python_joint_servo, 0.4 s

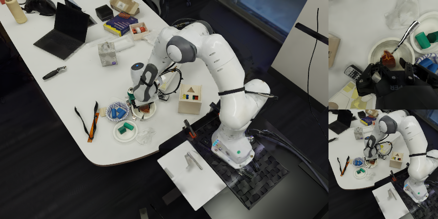R joints 10 49 7 -116 -6 159 36, 502 183 51, -12 4 -99, 29 96 0, 65. Camera -230 566 1274, 44 -33 -83, -59 -80 0
arm.servo_j([0.176, 0.864, 0.128, -2.027, -0.100, 2.776, 0.625])
arm.gripper.move(0.065)

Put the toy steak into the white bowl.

arm.servo_j([0.154, 0.510, 0.164, -2.244, -0.106, 2.675, 0.540])
arm.gripper.move(0.088)
